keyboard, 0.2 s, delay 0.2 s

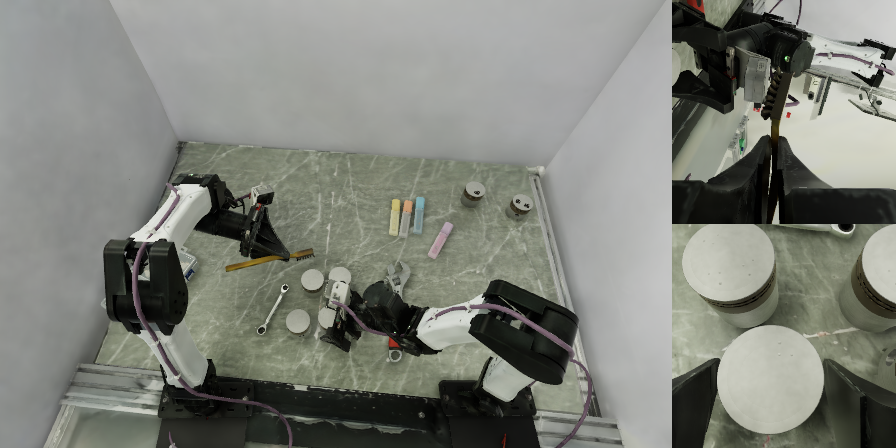R -17 873 276, -87 45 21, 24 1 97, 76. L -107 679 358, 96 24 -15, 26 -96 12, 6. Camera 901, 0 85 53, 100 0 0

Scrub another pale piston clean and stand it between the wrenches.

R> d20 r45 w14 i1 e3 j2 L> x6
